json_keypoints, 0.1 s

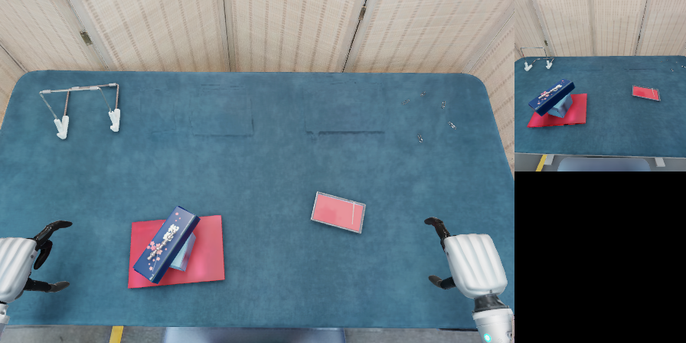R 331 -366 155, 30 44 -84, 92 10 38, 104, tips -23 69 135, -35 161 135, -34 87 88, -48 86 75, -63 84 62. L 320 364 161, 26 -61 -75, 93 -4 36, 105, tips 13 72 134, 26 168 135, 35 91 91, 42 91 65, 60 93 55. Camera 202 -11 863, 39 0 -92, 0 -100 1
{"right": {"points": [294.7, -419.1, 256.4, 274.4, -372.7, 131.2, 388.1, -359.9, 178.9], "thumb": [-23.5, 68.8, 134.5], "index": [-34.6, 161.2, 135.5], "middle": [-34.0, 86.9, 87.8], "ring": [-48.4, 86.0, 75.2], "little": [-63.3, 84.4, 61.9]}, "left": {"points": [288.4, 437.5, 250.8, 377.8, 361.5, 183.5, 261.2, 366.5, 138.9], "thumb": [13.2, 71.6, 134.1], "index": [26.3, 167.9, 135.0], "middle": [35.1, 90.9, 90.8], "ring": [42.3, 91.4, 65.2], "little": [60.1, 93.0, 55.2]}}

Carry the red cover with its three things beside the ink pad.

{"right": {"points": [302.8, -390.8, 252.4, 273.6, -344.0, 129.1, 388.9, -325.8, 171.1]}, "left": {"points": [291.9, 439.0, 238.7, 379.7, 362.4, 169.9, 261.6, 365.7, 129.0]}}
